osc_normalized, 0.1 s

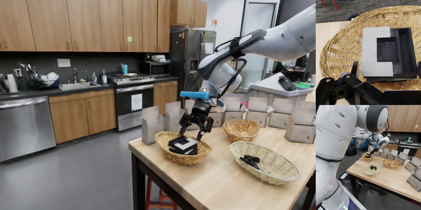R 573 99 76, -25 63 -74, 97 20 -16, 88. Camera 77 516 423, 84 -45 -31, -47 -88 1

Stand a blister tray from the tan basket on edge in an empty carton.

[-0.001, 0.003, -0.003, 0.000, 0.000, 0.000, -0.99]
